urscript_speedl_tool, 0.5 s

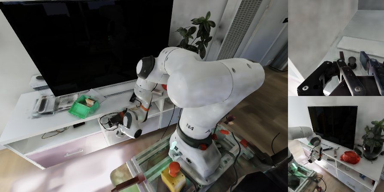R -279 869 644, -69 35 63, 70 12 70, 37. Camera 898, 0 68 73, 100 0 0

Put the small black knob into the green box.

speedl(in_tool([0.000, 0.000, -0.001, 0.00, 0.00, 0.00]), a=5)
rq_move(143)
